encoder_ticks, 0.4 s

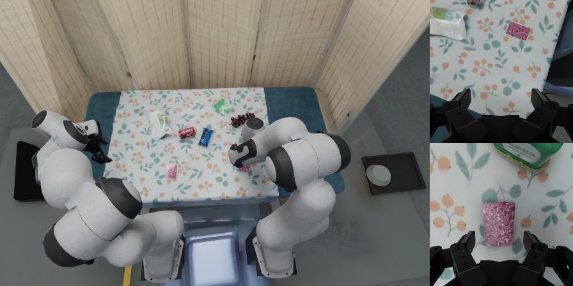R joints 15 5 -2 -155 0 160 -19, 392 -159 68, -1 0 -100, -22 -97 0, 67. L joints 9 -18 30 -141 -11 119 69, 352 470 264, 11 -32 -94, -94 -34 1, 85. Camera -174 29 1264, 49 -2 -87, -3 -100 1
2219,2105,2030,282,2049,3866,1834,67,2153,1841,2394,440,1925,3397,2829,85

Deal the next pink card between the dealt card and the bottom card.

2232,2210,2042,306,2049,3950,1836,67,2153,1841,2394,440,1925,3397,2829,85
